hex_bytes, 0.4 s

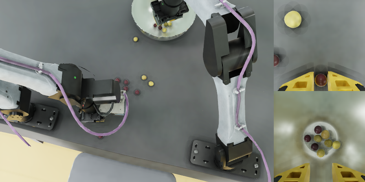R 97 794 547, -5 99 15, 94 0 35, 23. L -108 846 242, 20 98 0, 1 0 -100, 12. Camera 858, 0 94 35, 100 0 0

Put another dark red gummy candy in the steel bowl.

73F7F44A57FAA3E800BD49276415AA894ACF650FFF
